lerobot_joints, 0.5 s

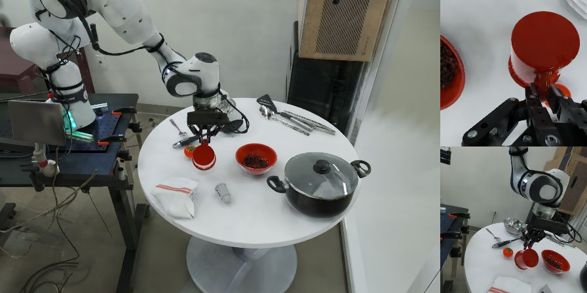R joints -54 37 37 -126 -42 148 -73, 511 -118 128, -4 2 -100, -100 1 4, 14. Camera 562 -1166 924, 1 79 -62, 100 -1 0
{"j1.pos": -53.7, "j2.pos": 37.1, "j3.pos": 36.9, "j4.pos": -126.0, "j5.pos": -41.8, "j6.pos": 147.6, "j7.pos": -73.4, "grip.pos": 17}

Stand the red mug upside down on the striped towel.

{"j1.pos": -16.2, "j2.pos": 38.6, "j3.pos": 13.2, "j4.pos": -124.9, "j5.pos": -76.6, "j6.pos": 134.3, "j7.pos": -24.0, "grip.pos": 0}
